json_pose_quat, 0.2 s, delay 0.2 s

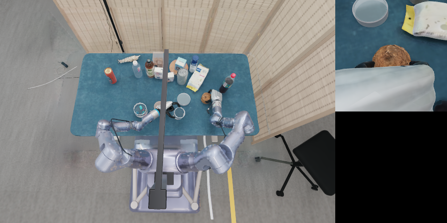R 476 -297 35, 18 58 -79, 96 -29 0, 55, tips -13 91 121, -24 136 140, -27 79 86, -39 82 70, -56 79 65. L 342 -66 67, -37 -86 -35, 91 -41 3, 77, tips 12 84 128, 27 149 139, 30 80 88, 41 82 68, 57 79 64. Camera -34 -14 1213, 31 1 -95, 4 -100 0
{"right": {"position": [0.476, -0.297, 0.035], "rotation": [0.191, -0.761, -0.563, -0.261], "gripper": 0.055, "thumb": [-0.013, 0.091, 0.121], "index": [-0.024, 0.136, 0.140], "middle": [-0.027, 0.079, 0.086], "ring": [-0.039, 0.082, 0.070], "little": [-0.056, 0.079, 0.065]}, "left": {"position": [0.342, -0.066, 0.067], "rotation": [0.321, 0.694, 0.440, -0.471], "gripper": 0.077, "thumb": [0.012, 0.084, 0.128], "index": [0.027, 0.149, 0.139], "middle": [0.030, 0.080, 0.088], "ring": [0.041, 0.082, 0.068], "little": [0.057, 0.079, 0.064]}}

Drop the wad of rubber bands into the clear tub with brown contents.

{"right": {"rotation": [0.191, -0.761, -0.562, -0.261], "gripper": 0.037}, "left": {"position": [0.341, -0.070, 0.038], "rotation": [0.324, 0.690, 0.440, -0.475], "gripper": 0.059, "index": [0.027, 0.148, 0.139]}}
